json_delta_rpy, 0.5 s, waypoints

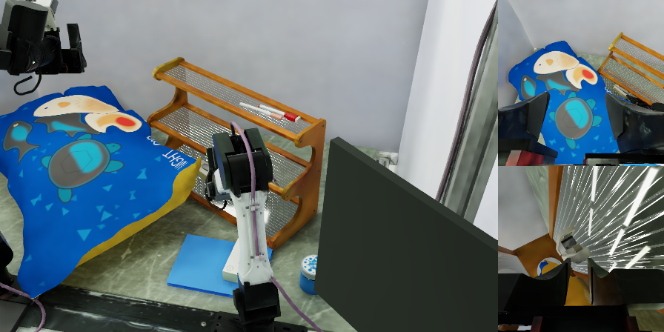R 435 -99 46, 78 12 -61, -61 -5 -79, 26. L 296 199 456, 95 10 -30, 13 -99 5, 87. Camera -710 -437 1030, 77 17 -61, 21 -98 0

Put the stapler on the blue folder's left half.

{"right": {"position": {"x": -20.3, "y": -9.7, "z": 0.7}, "rotation": {"roll": -1.1, "pitch": -2.1, "yaw": 0.7}, "grip": 0.28}, "left": {"position": {"x": 0.0, "y": 0.2, "z": 0.2}}}
